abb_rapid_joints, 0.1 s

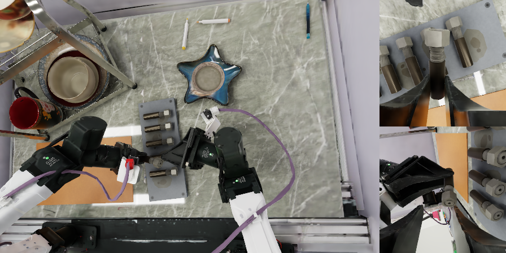R joints 16 94 39 20 -53 63, 285 -60 131, 25 91 -33, -10 -31 -94, 44. L joints -32 99 66 -34 42 61, 269 35 92, -11 -73 -67, -98 19 -4, 20. Camera 304 -194 707, 10 15 -98, 3 -99 -14
T_ROB_R: MoveAbsJ [16.2,93.9,39.2,20.3,-52.7,63.0], vmax, fine, tool0;
T_ROB_R: g_MoveTo 43.9;
T_ROB_L: MoveAbsJ [-32.0,99.4,65.6,-34.1,42.3,61.3], vmax, fine, tool0;
T_ROB_L: g_MoveTo 20.4;

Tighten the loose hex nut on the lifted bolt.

T_ROB_R: MoveAbsJ [14.2,91.6,38.3,13.8,-56.3,59.9], vmax, fine, tool0;
T_ROB_R: g_MoveTo 43.5;
T_ROB_L: MoveAbsJ [-41.3,91.6,59.9,-29.1,30.1,44.0], vmax, fine, tool0;
T_ROB_L: g_MoveTo 0.0;
